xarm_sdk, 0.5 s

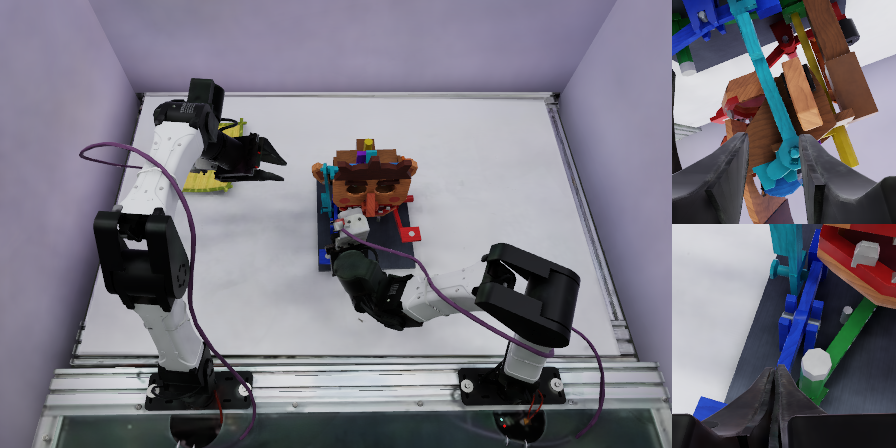R 283 35 87, 92 29 -26, 29 -96 -1, 0. L 387 155 194, 21 -51 -84, 94 -13 31, 29. Camera -164 54 954, 49 -2 -87, -2 -100 1
right.set_servo_cartesian([282.7, 34.8, 87.2, -178.1, -75.1, 15.2])
right.set_gripper_position(0)
left.set_servo_cartesian([386.9, 155.0, 194.2, 159.6, 26.7, 72.5])
left.set_gripper_position(302)

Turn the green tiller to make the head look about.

right.set_servo_cartesian([283.0, 30.0, 85.8, -179.9, -75.1, 15.8])
left.set_servo_cartesian([387.0, 155.0, 194.2, 159.6, 26.7, 72.5])
left.set_gripper_position(300)
